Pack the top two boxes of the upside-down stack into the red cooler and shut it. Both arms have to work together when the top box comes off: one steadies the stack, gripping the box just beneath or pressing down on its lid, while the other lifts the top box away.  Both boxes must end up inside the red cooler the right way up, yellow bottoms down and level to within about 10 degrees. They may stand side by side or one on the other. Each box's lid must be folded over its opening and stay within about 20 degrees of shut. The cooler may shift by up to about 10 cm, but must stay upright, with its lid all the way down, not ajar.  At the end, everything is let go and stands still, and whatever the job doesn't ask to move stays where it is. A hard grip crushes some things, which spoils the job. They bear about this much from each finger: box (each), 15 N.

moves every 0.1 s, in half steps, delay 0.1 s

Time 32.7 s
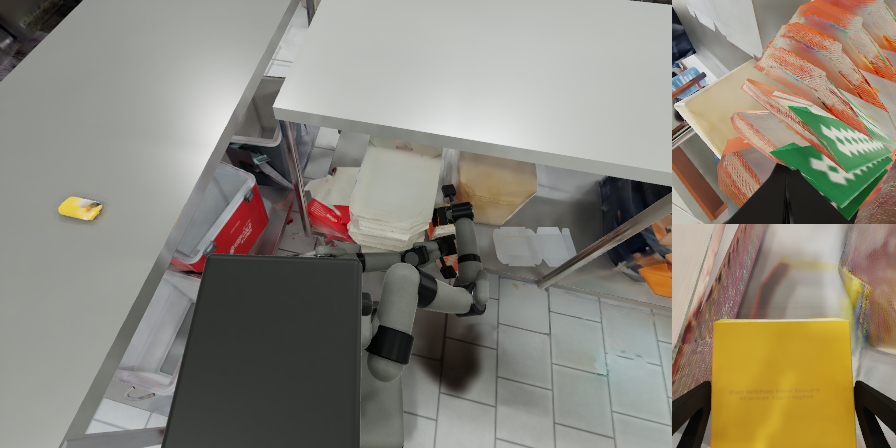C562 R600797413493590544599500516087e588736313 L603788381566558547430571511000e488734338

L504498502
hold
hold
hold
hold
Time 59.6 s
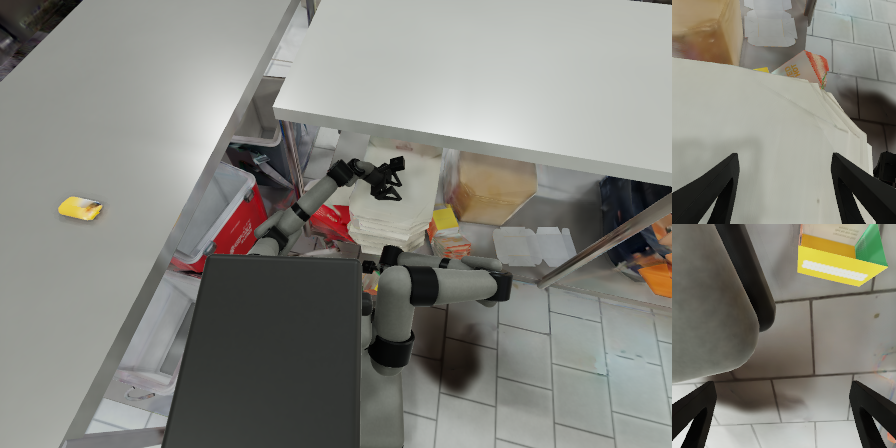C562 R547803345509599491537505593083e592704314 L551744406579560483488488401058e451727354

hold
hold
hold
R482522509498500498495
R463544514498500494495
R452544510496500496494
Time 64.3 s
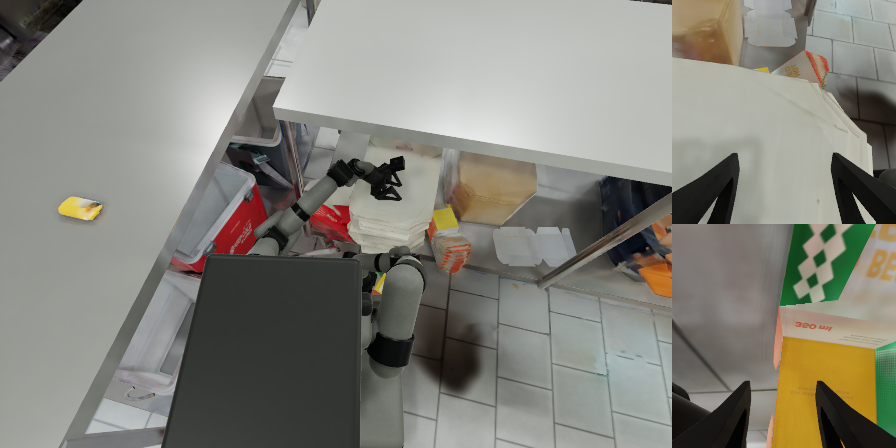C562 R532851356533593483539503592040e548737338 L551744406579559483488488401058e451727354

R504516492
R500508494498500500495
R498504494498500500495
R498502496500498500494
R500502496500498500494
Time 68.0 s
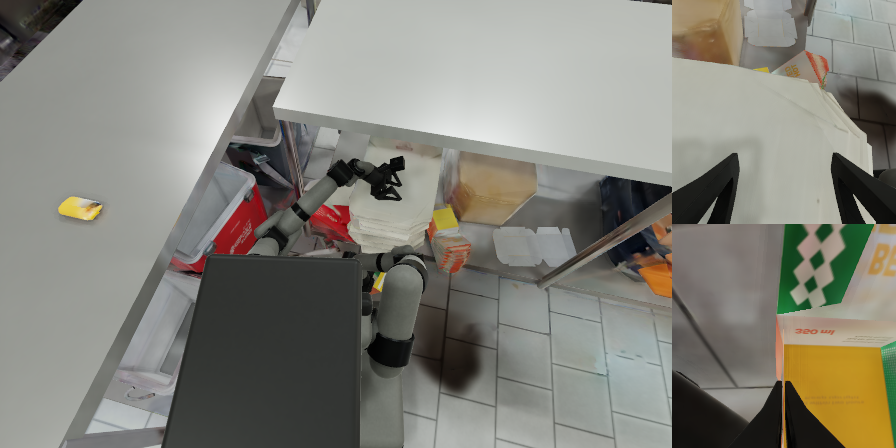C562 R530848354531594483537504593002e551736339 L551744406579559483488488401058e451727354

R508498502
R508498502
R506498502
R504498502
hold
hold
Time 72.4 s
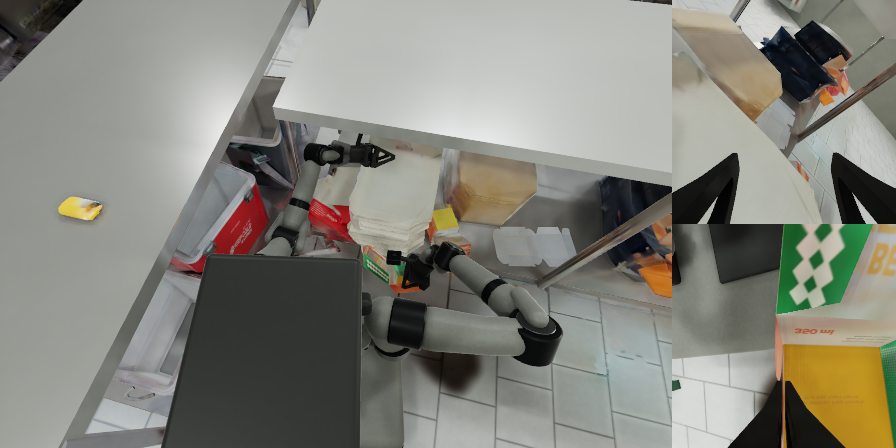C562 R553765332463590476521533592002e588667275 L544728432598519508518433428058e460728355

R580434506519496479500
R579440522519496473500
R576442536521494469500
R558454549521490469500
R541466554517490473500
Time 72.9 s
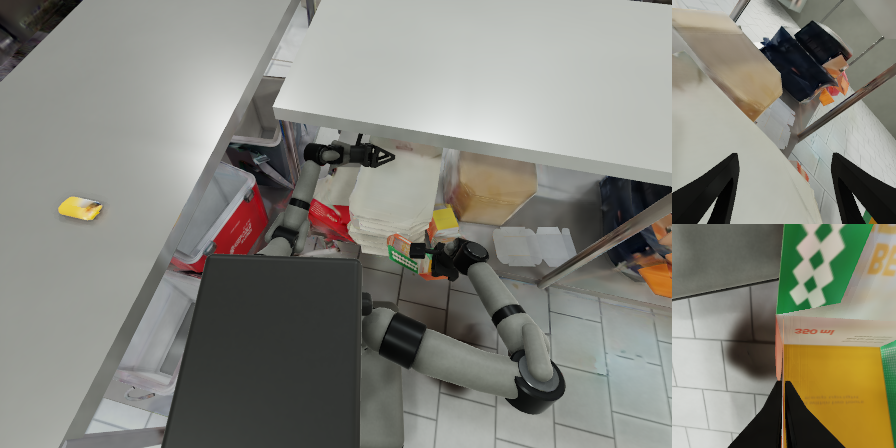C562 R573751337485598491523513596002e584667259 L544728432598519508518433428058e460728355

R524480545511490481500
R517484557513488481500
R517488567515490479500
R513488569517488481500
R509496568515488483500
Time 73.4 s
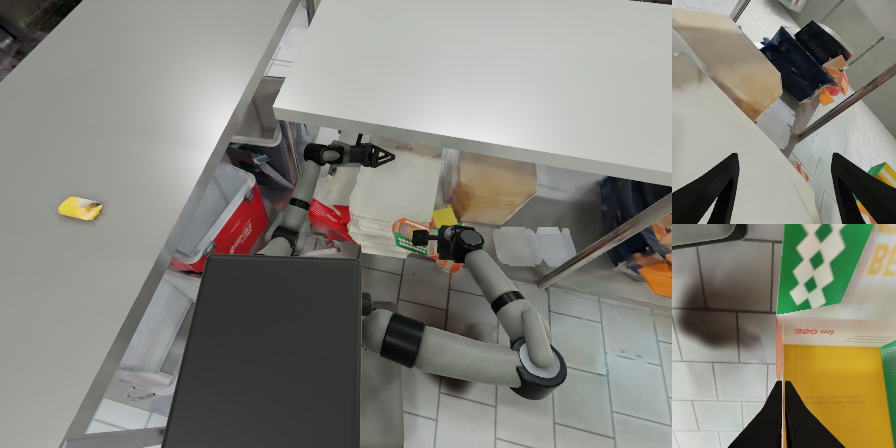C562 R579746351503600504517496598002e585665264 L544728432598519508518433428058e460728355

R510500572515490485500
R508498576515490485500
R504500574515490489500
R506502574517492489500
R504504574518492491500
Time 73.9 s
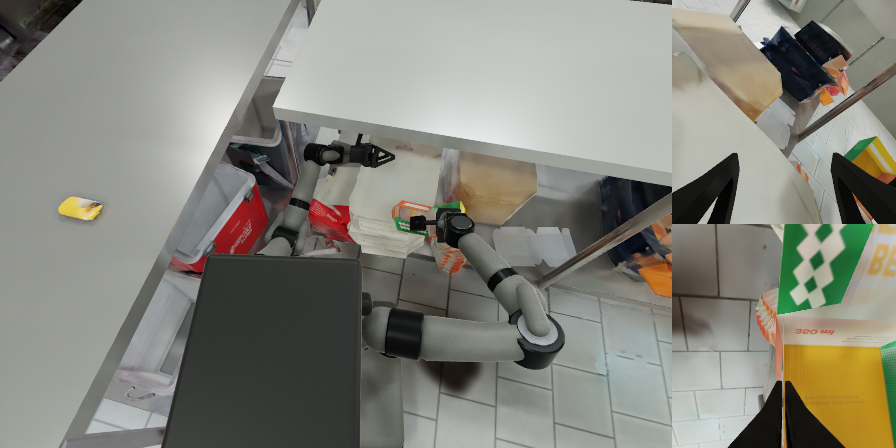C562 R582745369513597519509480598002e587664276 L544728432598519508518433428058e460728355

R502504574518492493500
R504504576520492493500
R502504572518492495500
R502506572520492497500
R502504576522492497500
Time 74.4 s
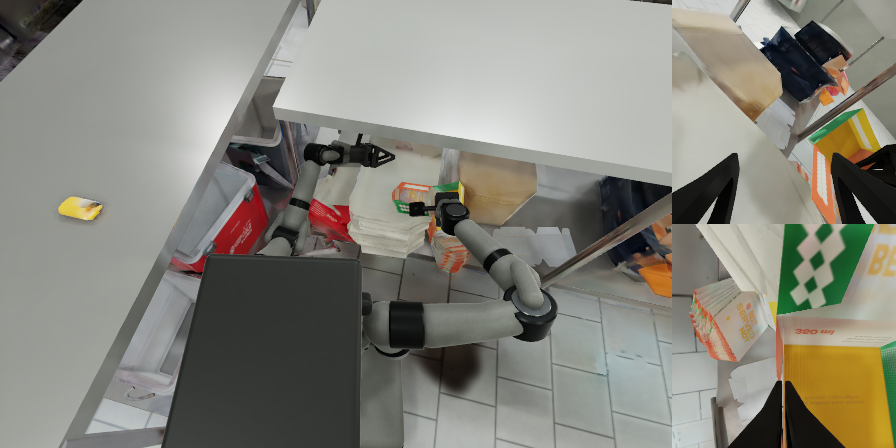C562 R585745387518592536503463593002e588664288 L544728432598519508518433428058e460728355

R500506572520492499500
R500504572522492499500
R504504574524492501500
R505506568522492501500
R505504566524492503500
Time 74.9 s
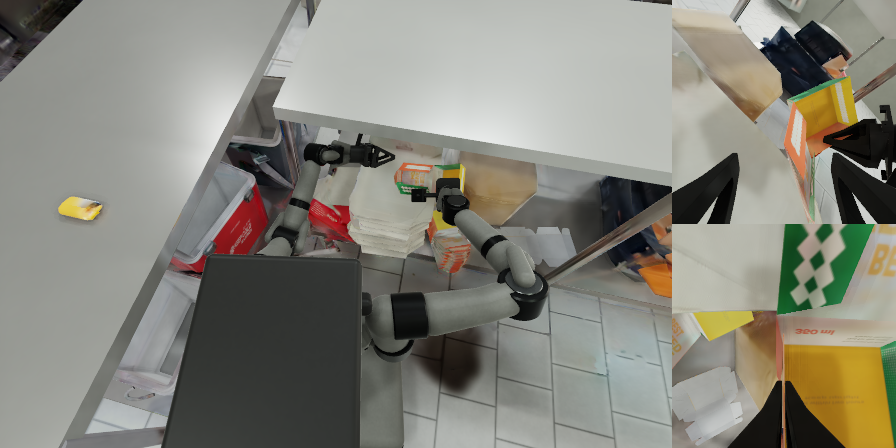C562 R588744405518582555499444583002e589668298 L544728432598519508518433428058e460728355

R503502562524492505500
R505502552520494503500
R500504534512496503500
R497502528510494504500
R499498528512494503500
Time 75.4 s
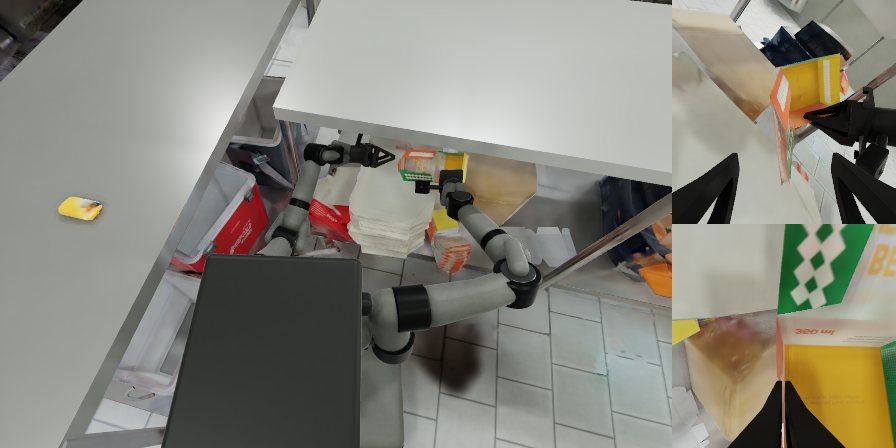C562 R591744417514571569498431572002e590672304 L544728432598519508518433428058e460728355

R501500524512496501500
R497504518508496502500
R493502518508496504500
R495498520508496502500
R497500518506496502500
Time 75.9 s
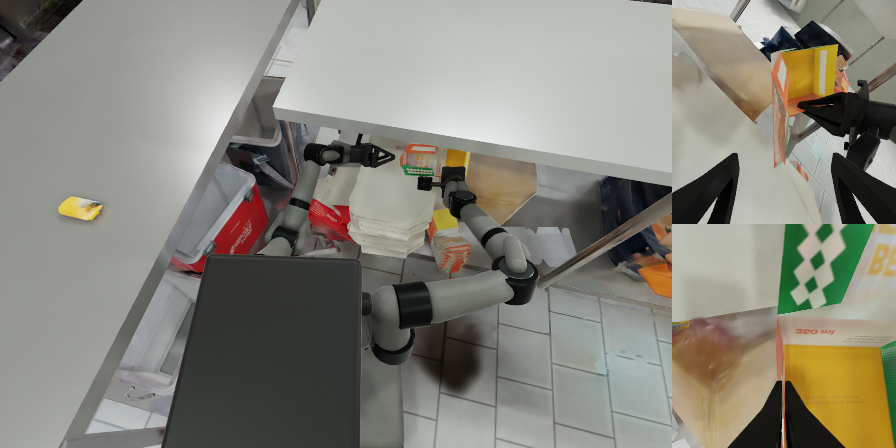C562 R593743422513564575498424565002e590674306 L544728432598519508518433428058e460728355

R495502516506496502500
R495502512506496502500
R490502508
R490502504
R490500504
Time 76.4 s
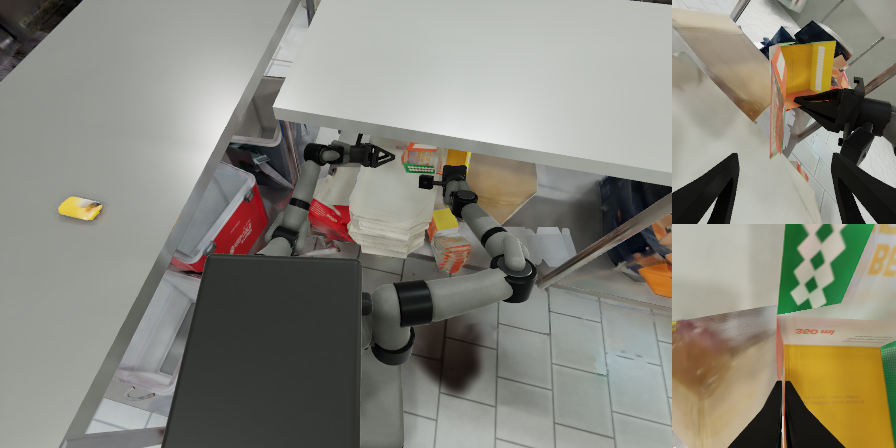C562 R594743424512562578498422562002e590675307 L544728432598519508518433428058e460728355

R490500504
R490500504
R492500502
hold
hold
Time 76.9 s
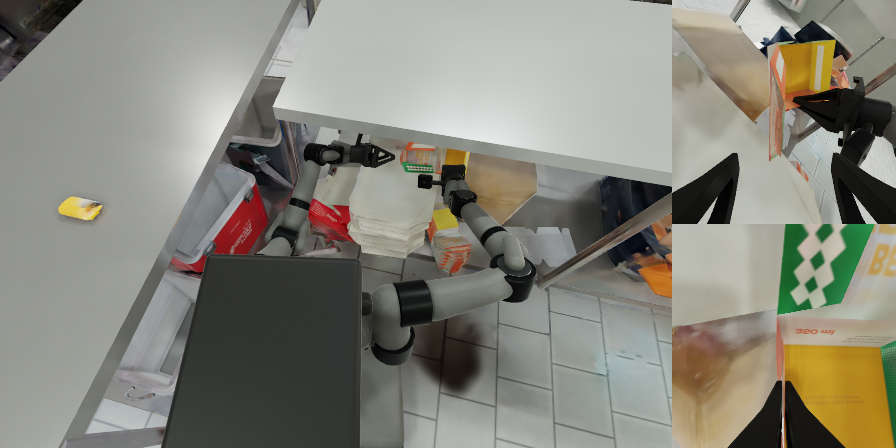C562 R593743425511561578498422562002e590675308 L544728432598519508518433428058e461728355

hold
L510504502
L522508503
L530510505
L532508504
L534502502
L534500500
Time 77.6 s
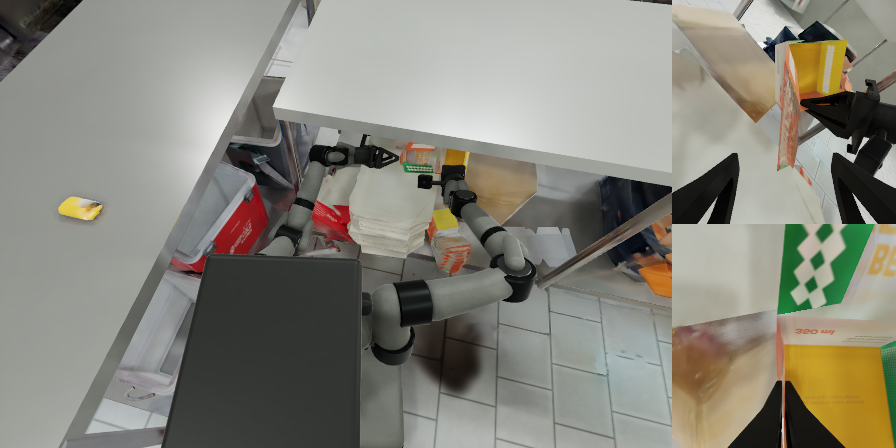C562 R593743425511561578498422562002e590675308 L549731434598519508519432429058e463727355

L534504498
R498498504500502498500 L530502503502498502500
R494498508502506498500 L528498505504498504500
R492498510502508496500 L526494507506498506500
R488500509502506498500 L522494507504498506500
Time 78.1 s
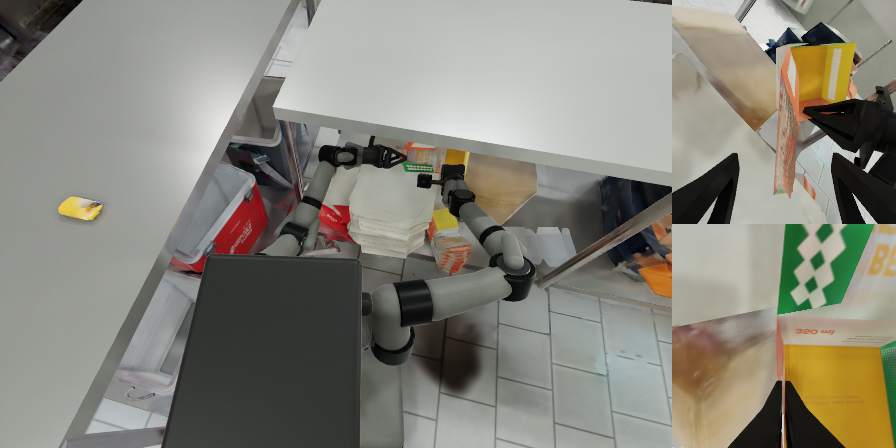C562 R593743426513561578498421562002e590676309 L555732435597520510521433429058e468724355

R490500506502504498500 L520494507504498506500
R494498506502506498500 L518494505504498506500
R494498506500506498500 L514494507504498504500
R492500504 L510494506
R492498504500504498500 L504494506504498504500
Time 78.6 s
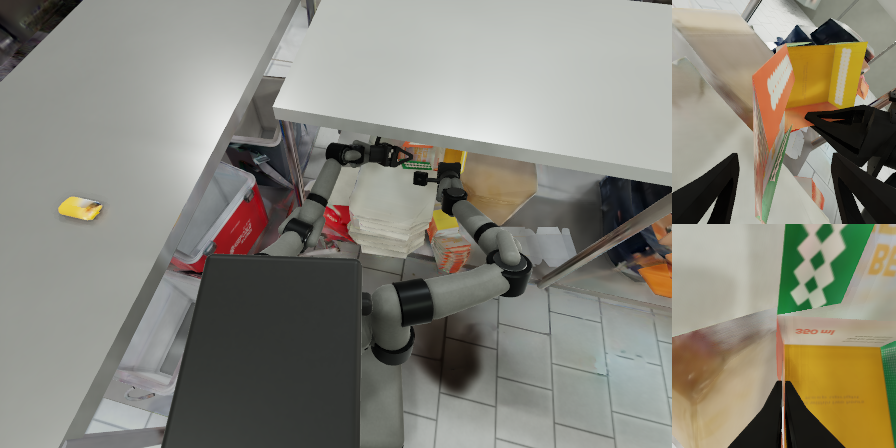C562 R591742428517559579498420560002e589676311 L560732436596524512525436427058e471720356

R494500504502506498500 L500492508504496504500
R490498508502506498500 L500492508504496506500
R490500508502506498500 L502490506504496504500
R492502506500506498500 L500486508506496504500
R494500504500506498500 L500488508506498504500
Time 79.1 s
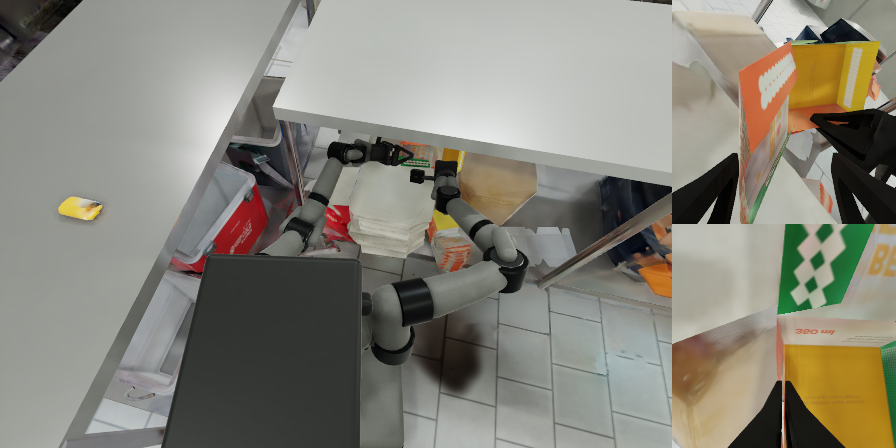C562 R590742429522558579499419559002e588677313 L560732438595528516530439427058e472719356

R492500504502506496500 L500492506504498506500
R492498506502506496500 L502490506504496506500
R490498508502506498500 L502490506504496504500
R490498506500506498500 L500492506504498504500
R492500506500506498500 L500490506504498504500
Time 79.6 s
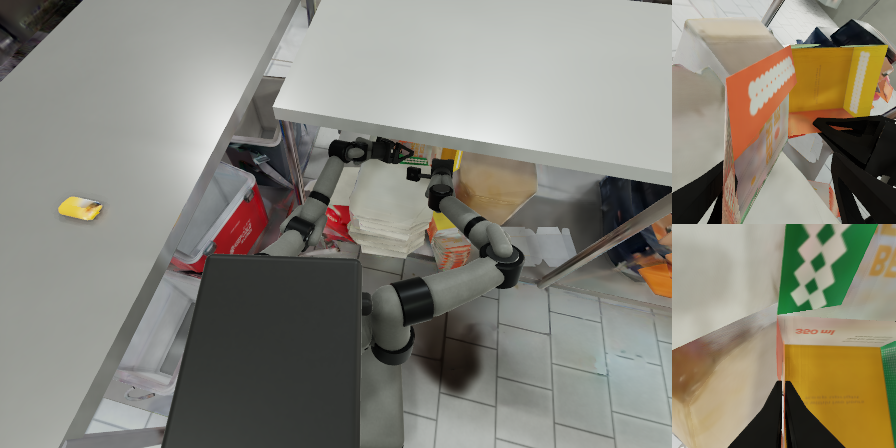C562 R589742431527556579499419558002e587678316 L559731439593531519534442426058e472718356

R494498506502506498500 L500490506504498504500
L502490502
L502492502
L502496500
R504500498 L502494500
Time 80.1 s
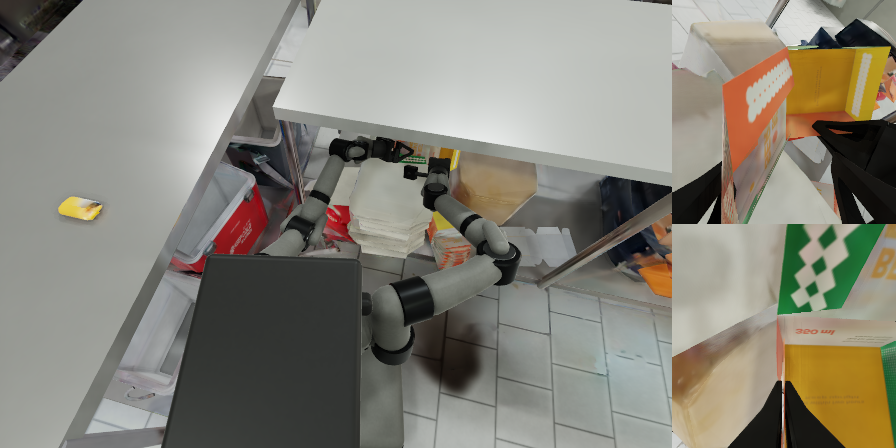C562 R587741432529555578499418557002e586678318 L559730440592532521536444426058e473717356

L500496500
hold
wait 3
R494498506500504498500 L498498504504496504495
R491498512502508494500 L496494510506494508495
R481498517504508494500 L496490508506494508495
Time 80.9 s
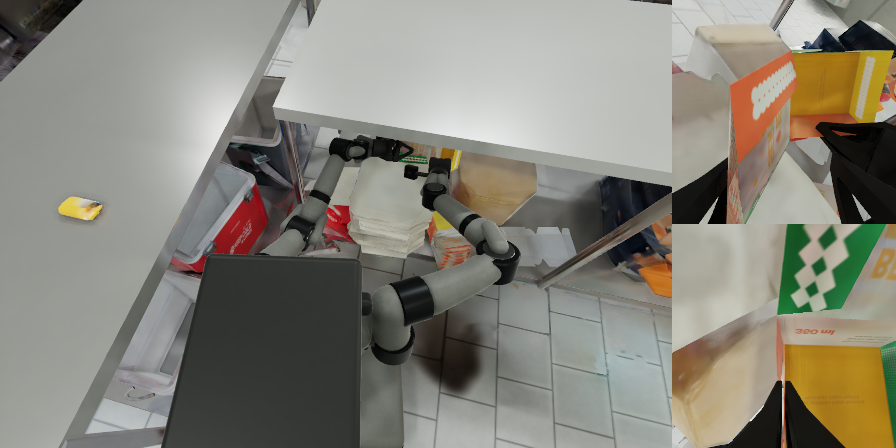C562 R588741432532554578500418557002e586679319 L559729441592533523539446425056e473717356

R483496517504508496500 L496496508506494508495
R487496515504508496500 L498496506506494508495
R491500512502508496500 L500496504504496506495
R490502510 L502496502504498504495
R490502508500504498500 L500496502504496504495
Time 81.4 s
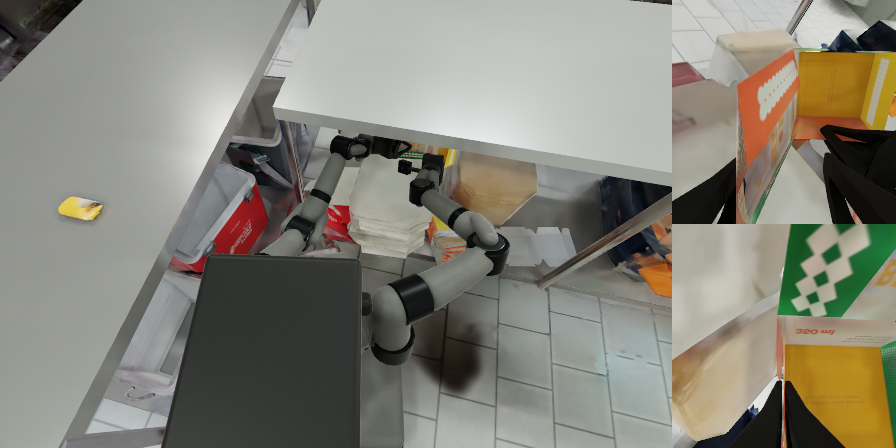C562 R584740436540550577500416555002e583681324 L557728444588537530546451426047e473717356

R494500508502506496500 L500496502504496504495
R492500508502506496500 L502494502504496504495
R490502508 L502504502502498504495
R492500508502504498500 L502500502502498504500
R496498508502506498500 L502500502504498504500
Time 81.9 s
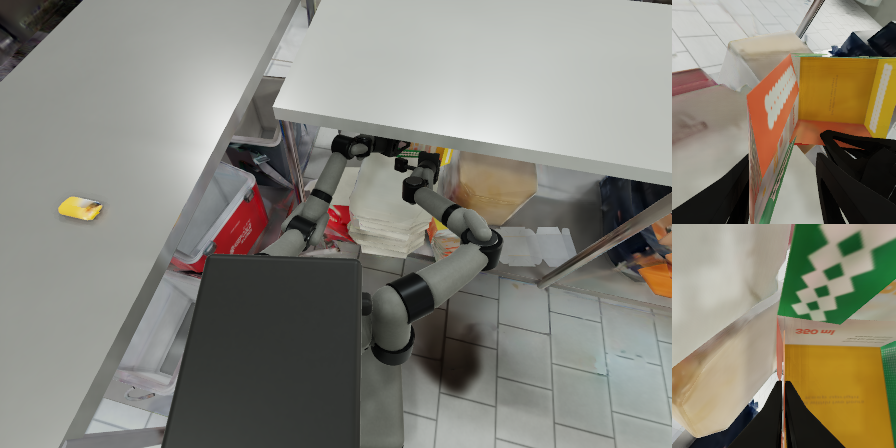C562 R583740437544548575501416554002e580682328 L557727445586539534550455426038e473717356

R492498510502504496500 L500500502504496504500
R492500510502504496500 L500498502504496504500
R492500508502504496500 L500498502504496504500
R492500508502504498500 L502500502e494496502
R492498510502504498500 L502500502502498504500e494494502
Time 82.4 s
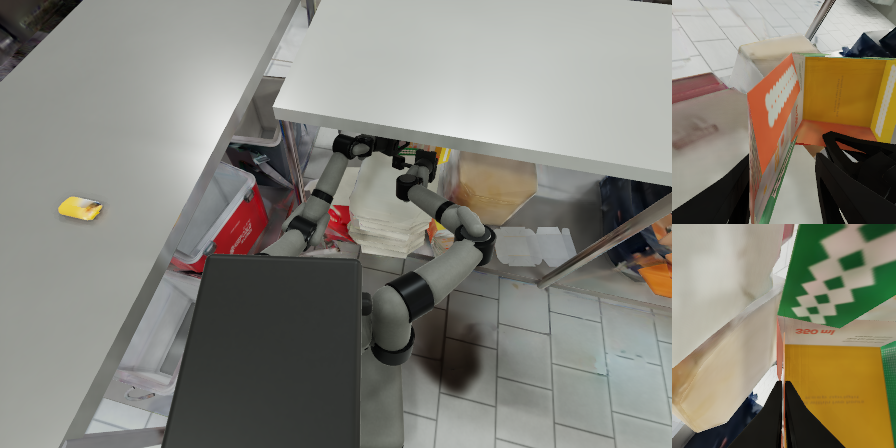C562 R581739439549546574501415553002e578684331 L557726446583540538554459426038e474717356

R494498508502504498500
R496498504
L500504500
hold
hold
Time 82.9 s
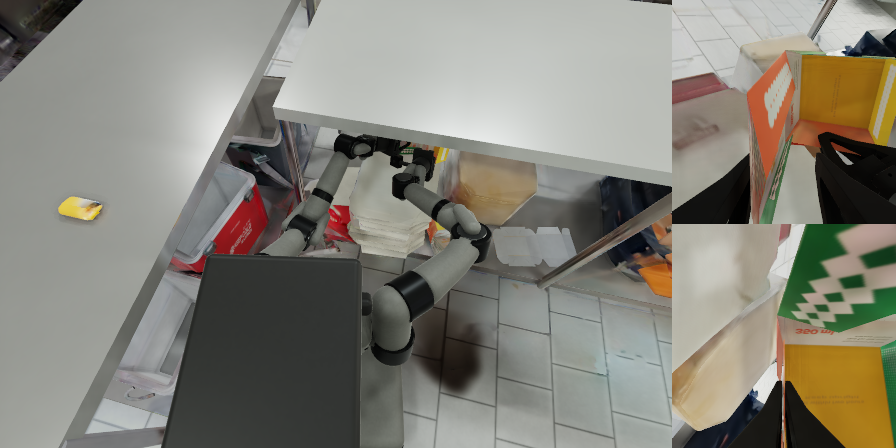C562 R580739440551545573502415552002e577685333 L557726446582541539555460426038e474716356

hold
L500500500500498500495
L500500500500498500495
L500500498500500500494
L502498498500500500494
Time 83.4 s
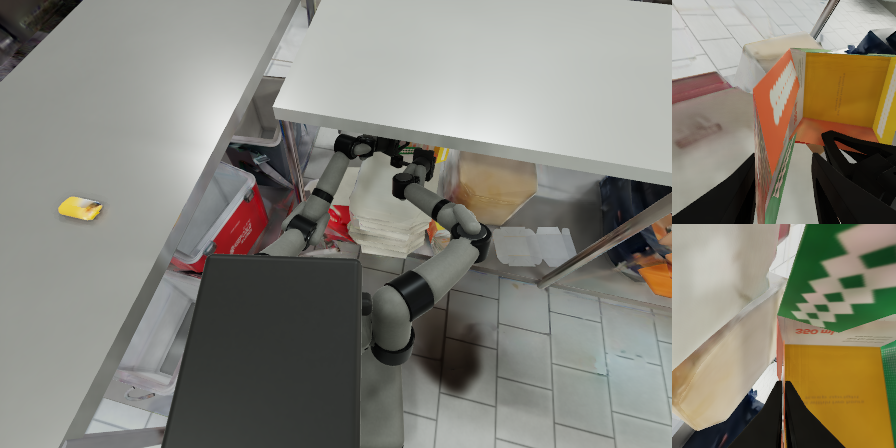C562 R581739440551545573501414552002e577685333 L557726446582542540556461427033e474716356

L502498498500500500494
L500496500502500498494
L500498500502500498494
L500502500500500500494
L498504500500500500494
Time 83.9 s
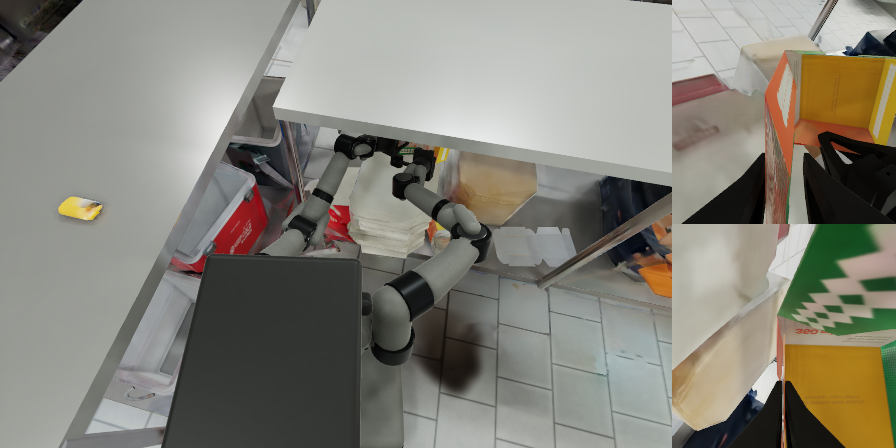C562 R581739440551545573501414552002e577685333 L557725446582541540555461426022e474716356

L498502502500500500494
L498502500500500500494
L500500500500500500494
L500502500500500500495
L500502500500500500495
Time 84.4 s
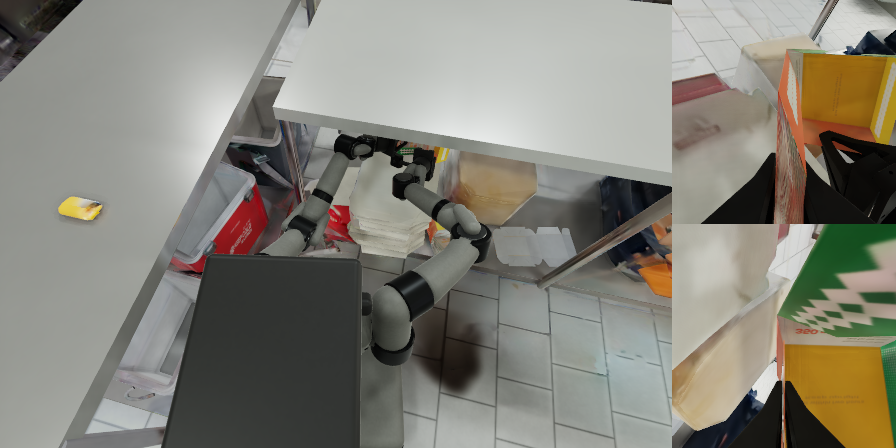C562 R581739440551545573501414552002e577685333 L557726446582541540555461426010e473716356

hold
hold
hold
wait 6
L500500500500500500496
hold
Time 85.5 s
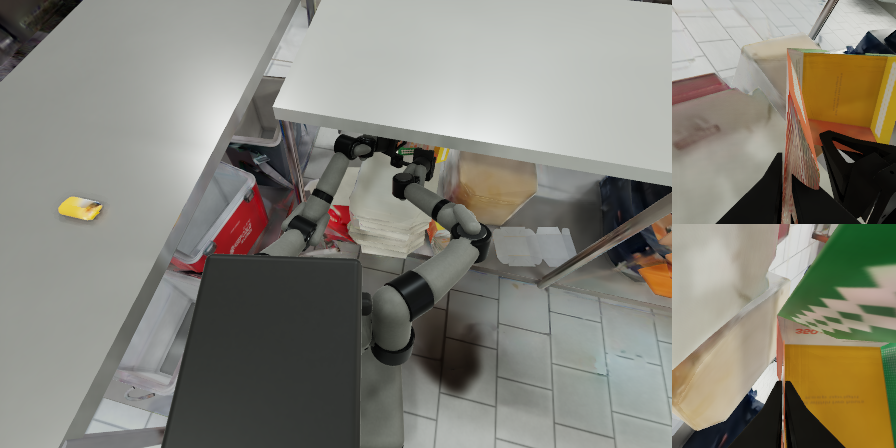C562 R581739440551545573501414552002e577685333 L557726446582541540555461426002e473716356

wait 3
L500500502500500500507
L500498502
L500496500
hold
R500502500500500500521
R500502500500500500521
R500500500500500500513
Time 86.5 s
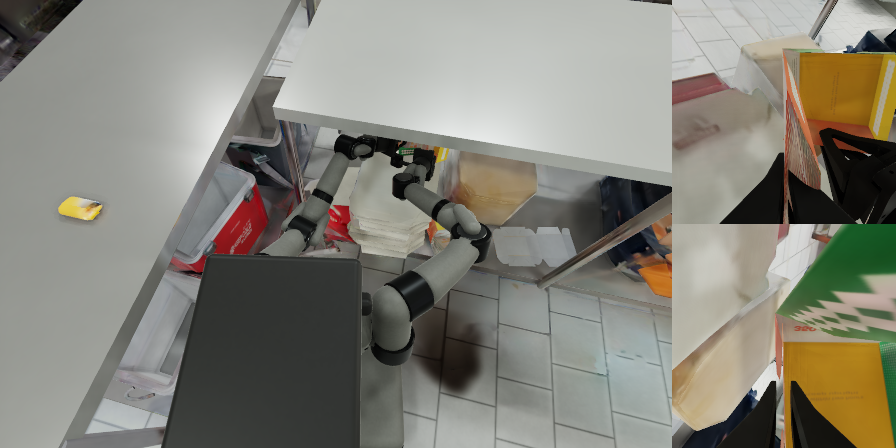C562 R581739440551545573501414552014e577685333 L557726446582541540555461426001e473716356

hold
hold
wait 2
R489494487
R481490471
R468486458
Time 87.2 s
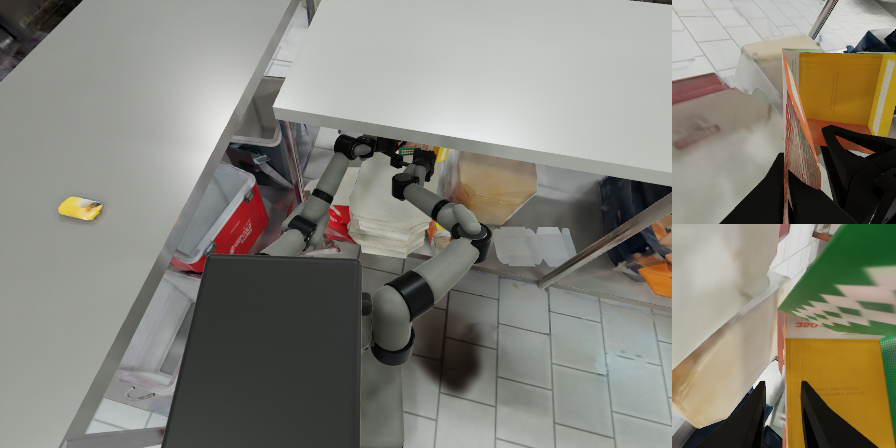C562 R579739439551545573502414552021e577684332 L557726446582541540555461426001e473716356

R471482449
R495490436
R511498429
R523504443
R538506462497510512500
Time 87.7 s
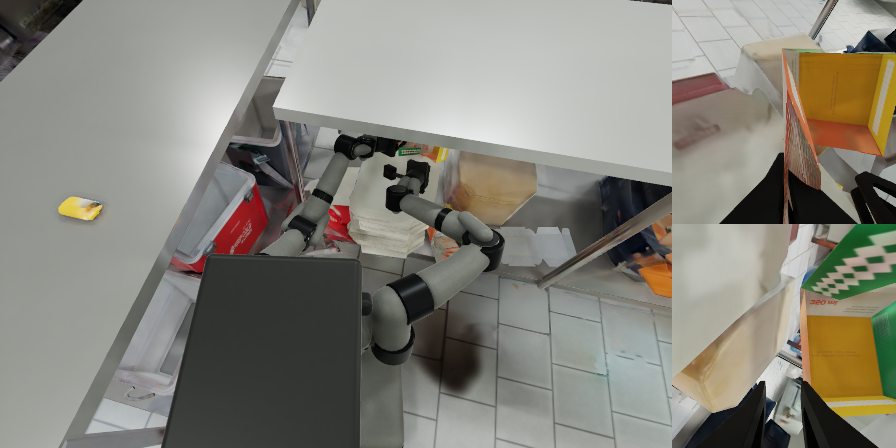C562 R574737426550545574501414551021e582681326 L557726446582541540555461426001e473716356

R543506474497514526500
R549506474496516532500
R555508471496518532500
R551512471494518534540
R547514474494516534540
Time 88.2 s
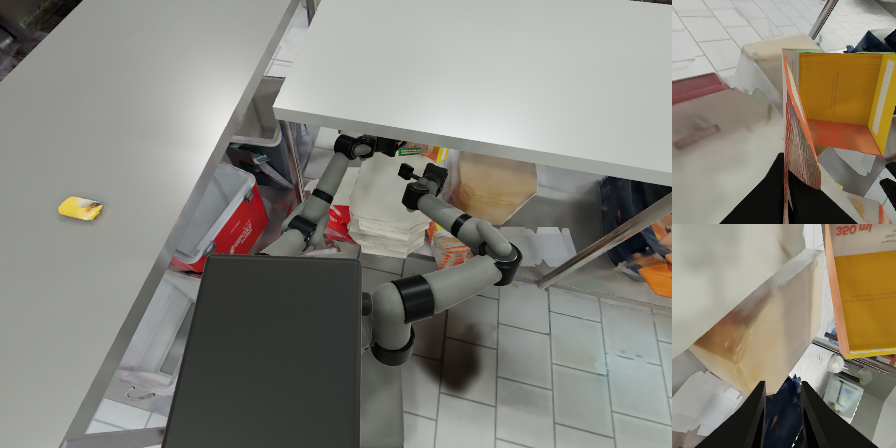C562 R585738419548558566527419552028e588680317 L557726446582541540555461426001e473716356

R547512472494516534540
R549512472494516534536
R549512474496516532525
R551512475496518532511
R535522480494518534500
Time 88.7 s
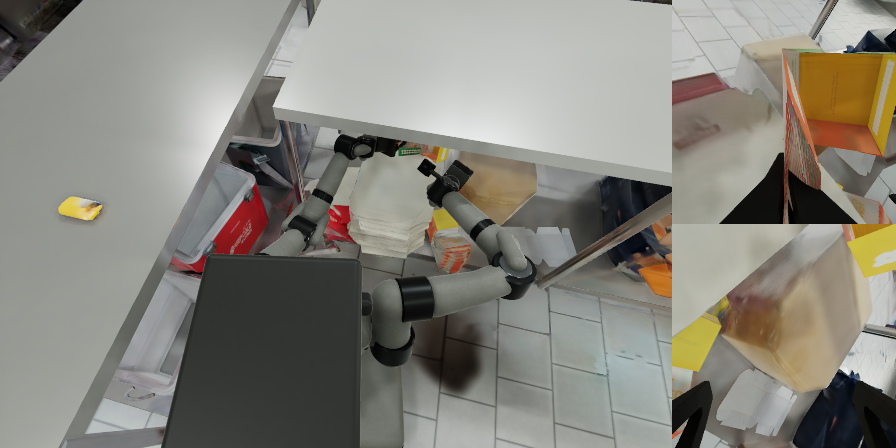C562 R596741413537573558556433550089e591678310 L557726446582541540555461426001e473716356

R523528487496518534500
R512536491496516534500
R510540492494516534500
R512538491494516534500
R510534496496516534500
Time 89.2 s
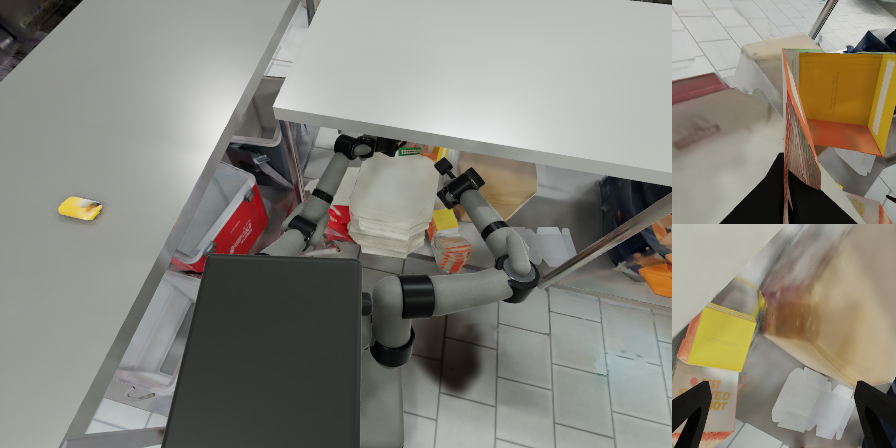C562 R601748410522584549579455542089e593679308 L557726446582541540555461426001e473716356

R508536494496516534500
R508536494496516534500
R506536496496516534500
R508536496496516534500
R504550500496516534500
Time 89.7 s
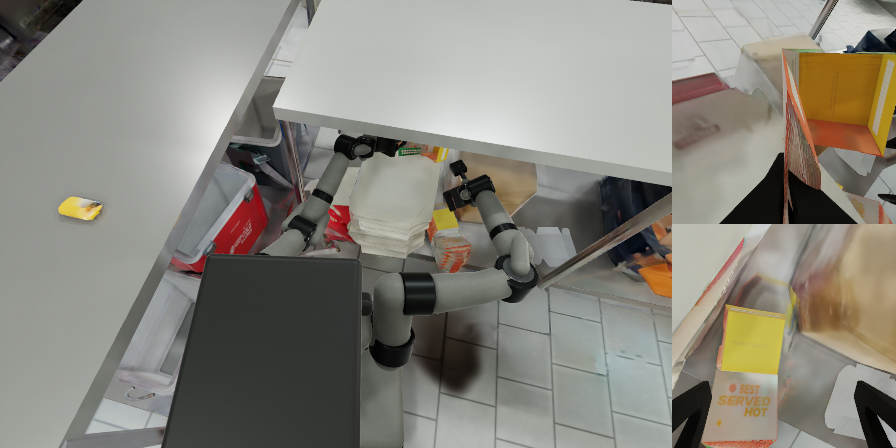C562 R605756408504590544594482529089e594682310 L557726446582541540555461426001e473716356

R496564506496514534500
R487576511497510526500
R483574513499506518500
R481562513499504514500
R487544513500504510500
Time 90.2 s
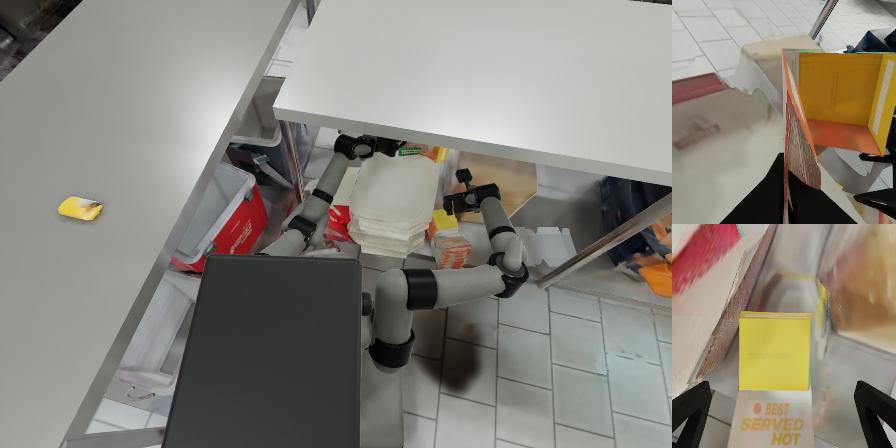C562 R605771409489590541598503519089e593690315 L557726446582541540555461426001e473716356

R489532513500502508500
R490526510500502508500
R492524508500500506500
R492520506500500504500
R492516508
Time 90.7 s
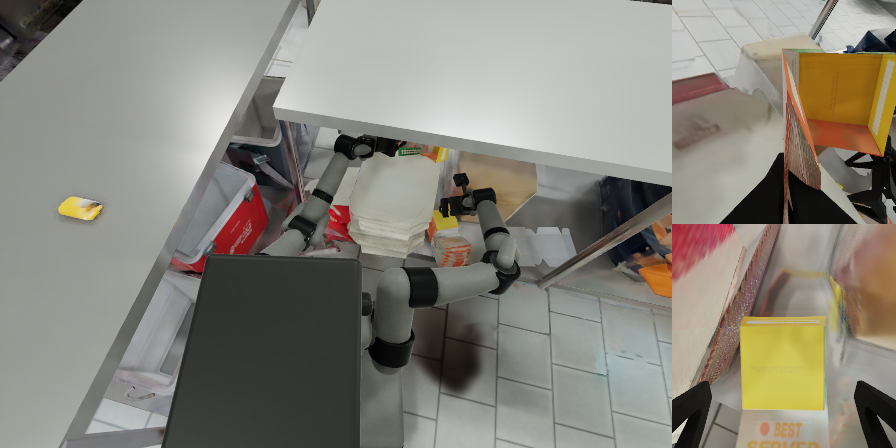C562 R603779411485590541598509517089e592696318 L557726446582541540555461426001e473716356

R494514508502500504500e502520502
R496514508e502520502
R494520500500500504500
R492518498
R492510500
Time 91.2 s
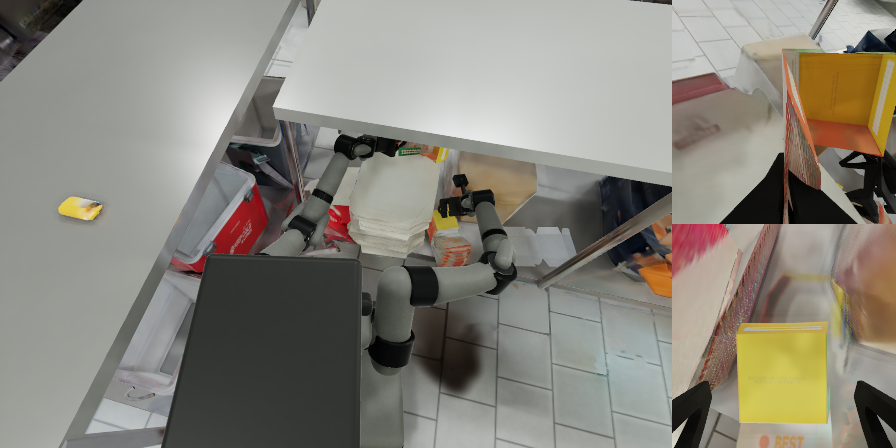C562 R603782412484590542598510516089e592699319 L557726446582541540555461426001e473716356

R496502502
hold
hold
L496498500e498500500
L484490503504504502500e486500503
L470478503512508503500e468502506
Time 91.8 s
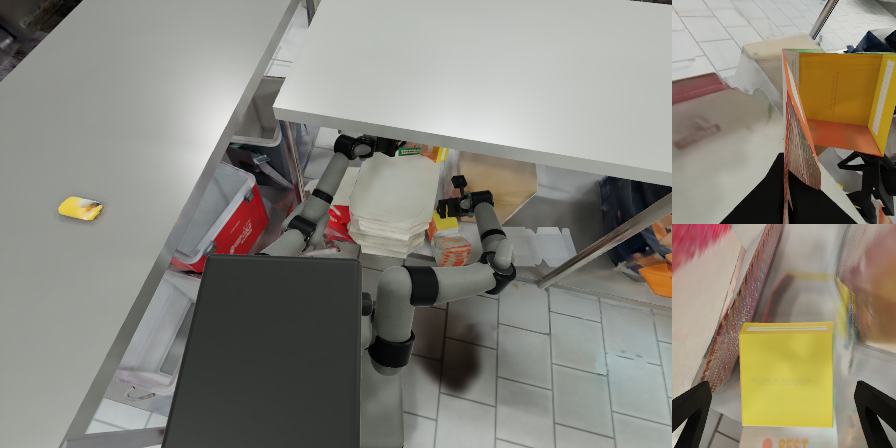C562 R602783412483589542598511516089e592700319 L556726446582541540555461426001e472717356

L454468500518514505500e450504508
L443460491520520509500e434500509
L435460477521524513500e420496508
L432466459521530517500e408492504
L429474439519534521500e396486501
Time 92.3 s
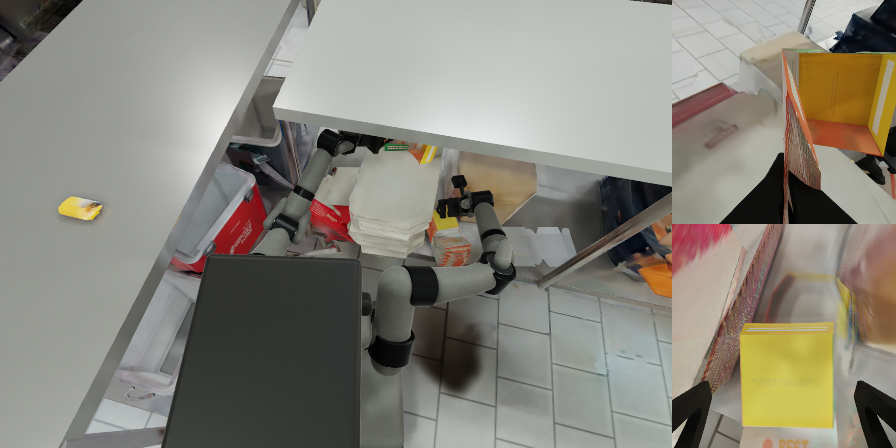C562 R602783413483589542598511516089e592700319 L544718443585541532544477413001e458716358

L422490420515538525500e388478493
L419506400510542532500e383468486
L412524382504544536500e383460476
L405536366496544538500e384452466
L397546353488542541500e390446457
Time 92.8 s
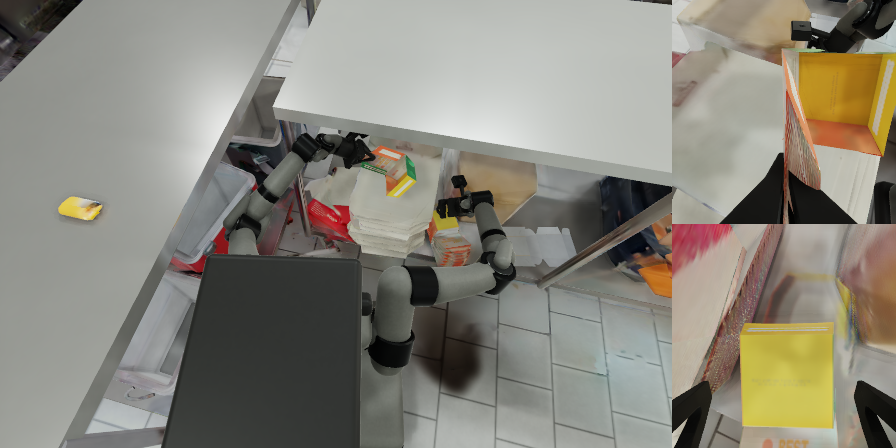C562 R602783413483589542598511516089e592700319 L526718418580559505512493401001e432710355

L388552347480538541500e397440449
L386548343474534539500e407438442
L386542345470530538500e419438438
L393532349470526534500e431440435
L403522361469520530500e443444437
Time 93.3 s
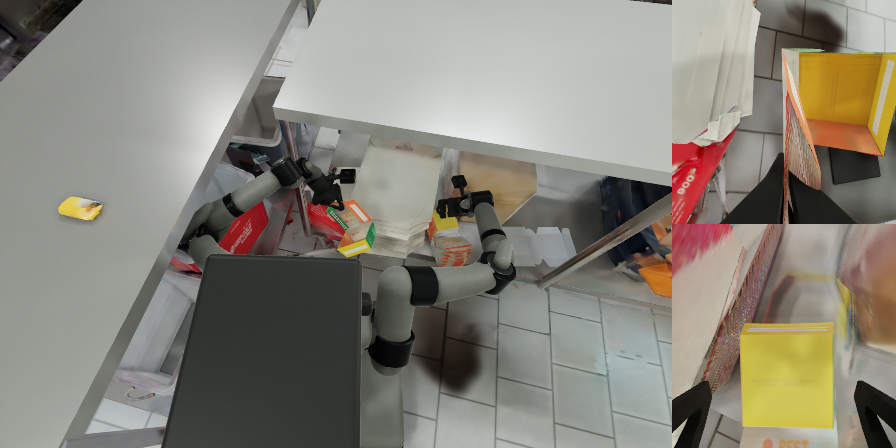C562 R602783413483589542598511516089e592700319 L501730378553579468485472405001e409697342

L416512378469514526500e455452442
L433506399473510519500e468460452
L452500424481508513500e478470463
L472498451488504509500e487482477
L489498479494502504500e496492492
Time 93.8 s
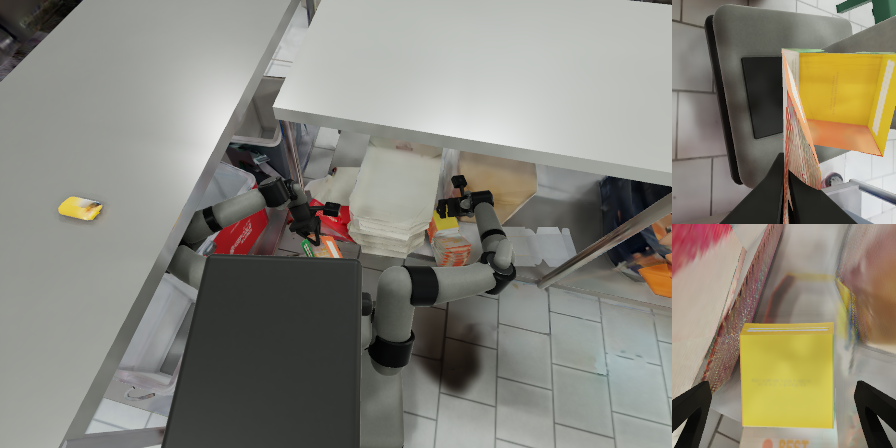C562 R602783413483589542598511516089e592700319 L484733353535577447482450415001e400687330

L498500490
L500500496
hold
hold
hold
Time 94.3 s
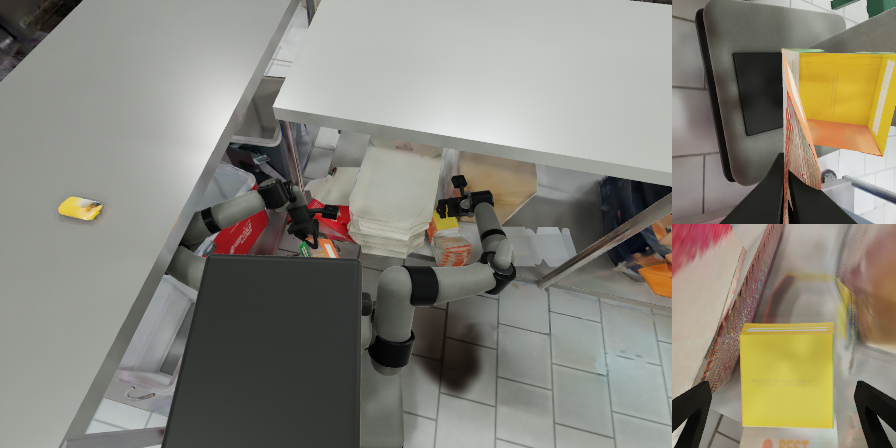C562 R602783413483589542598511516089e592700319 L483733352533577445482448416001e399686329

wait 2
L500500502e500500500
L498500508500498496500e498502498
L497500520498498492500e494504494
L494498534497494486500e492506492
L486498547497492482500e487510489
L481498553497490478500e485510485
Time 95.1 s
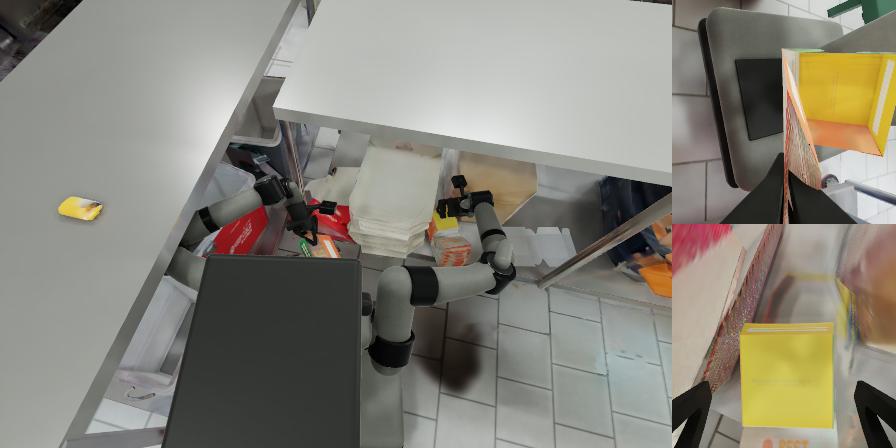C562 R602783413483589542598511516089e592700319 L482732355538574444479448417001e398687329

L475500563499488476500e485512485
L467498570499486472500e483512483
L458496578503482470500e483510481
L444496585504480468500e483510479
L432494589510478467500e483510477
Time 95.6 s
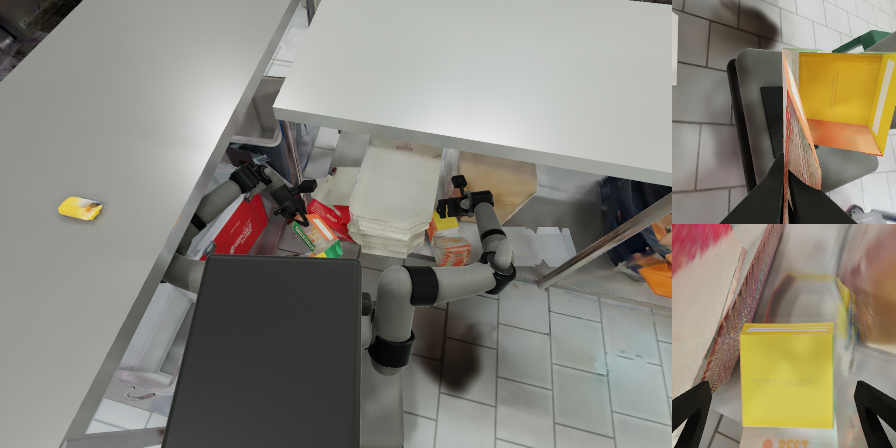C562 R602783413483589542598511516089e592700319 L475730371560561449475454415001e395689325

L418492592514476467500e483510477
L404490591519474469500e483508477
L390488591523470471500e485506477
L376484586529468475500e485504477
L364480579533468478500e487502477
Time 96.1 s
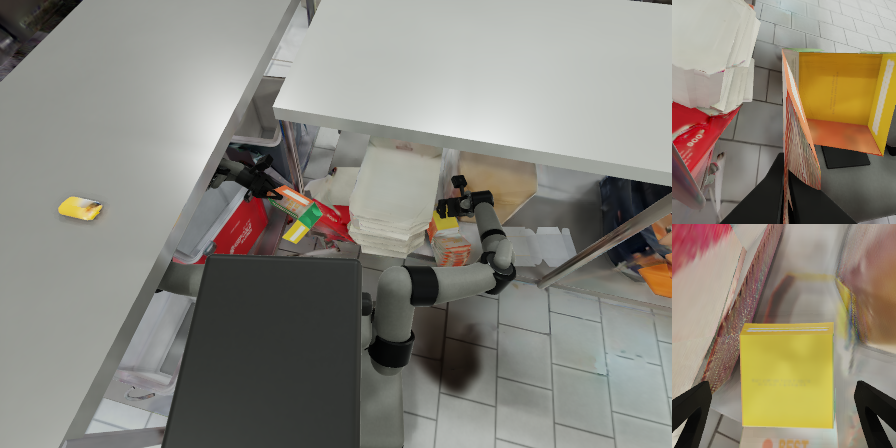C562 R602783413483589542598511516089e592700319 L454726394584548472483475405001e391691319

L353476569537468482500e489500479
L347474558539466486500e489498479
L344466546542466492500e491498480
L341462534544468498500e491496482
L345458522544468504500e493496484
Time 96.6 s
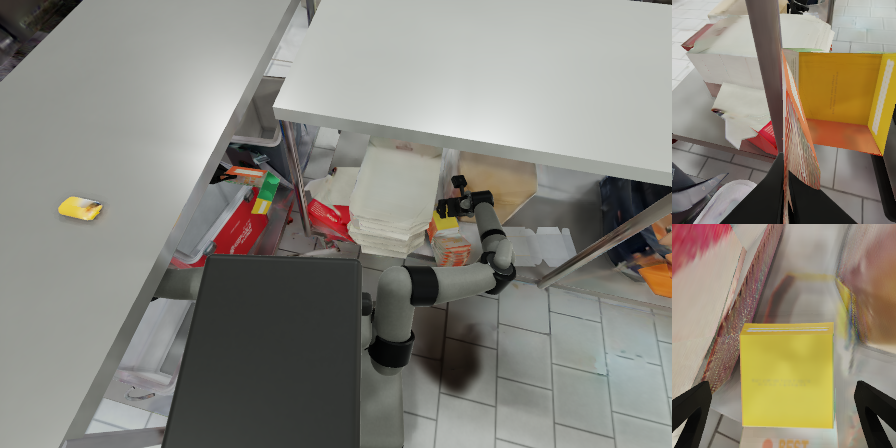C562 R602783413483589542598511516089e592700319 L417718408592539511507512401001e388690314

L352454509542470508500e493494484
L364452499541472512500e495492488
L373452492541474514500e498492490
L387450485539478516500e498494492
L401448483535480518500e498494494
